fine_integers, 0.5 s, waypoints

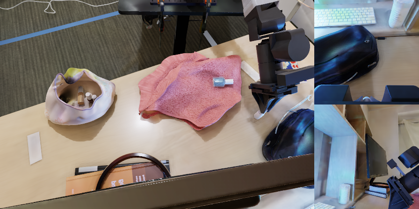R 625 197 72, 75 23 -62, 30 -96 0, 12. Camera 892 -129 622, -46 0 -89, 0 100 0
62474,19661,7180,-26890,-4074,-12948,1210

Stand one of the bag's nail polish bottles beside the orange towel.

62574,19526,4576,-27029,-4224,-12938,689
